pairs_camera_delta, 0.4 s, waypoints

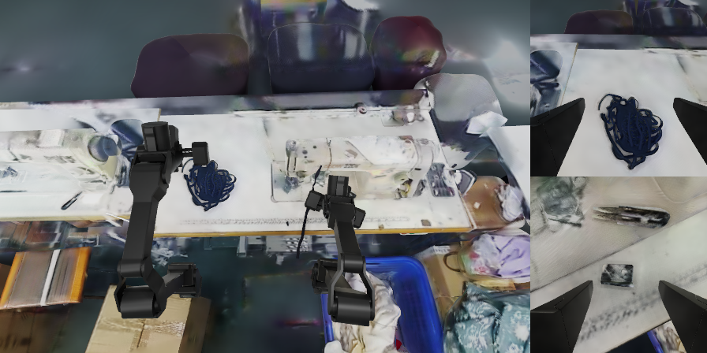R 237 108 981, 21 5 98, 91 36 -21, 65. L -247 -81 831, -2 -34 94, 100 -5 0, 86. Camera 973, -2 -47 -88

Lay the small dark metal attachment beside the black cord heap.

R: position x=+0 y=-1 z=+7 rotation rx=-0.1 ry=-0.1 rz=-0.2 grip=-1 | L: position x=+0 y=+0 z=+0 grip=+1
